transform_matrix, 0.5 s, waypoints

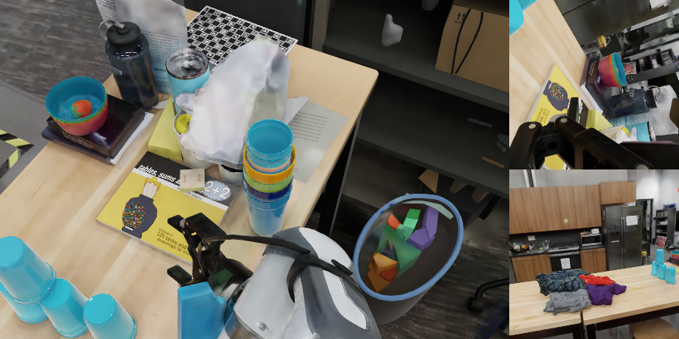R 435 401 214, 37 88 -29, 47 9 88, 88. Camera 145 159 910, 54 20 -82, 35 -94 0
matrix: -0.799 0.472 0.372 0.435 0.463 0.090 0.882 0.401 0.382 0.877 -0.291 0.214; gripper: 0.088

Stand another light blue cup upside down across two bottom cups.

matrix: -0.834 -0.202 0.514 0.524 0.492 0.149 0.857 0.304 -0.250 0.968 -0.025 0.247
